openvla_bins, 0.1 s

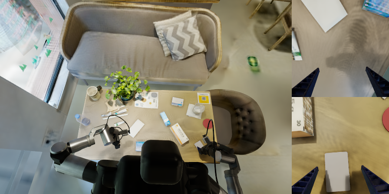R 451 382 1245, -21 -5 98, 89 -42 17, 86. L -218 329 1230, 16 33 93, 30 88 -37, 94. Camera 1355, 0 -38 -92

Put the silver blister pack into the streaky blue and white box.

130 136 130 125 128 126 208 128 129 128 128 128 128 233
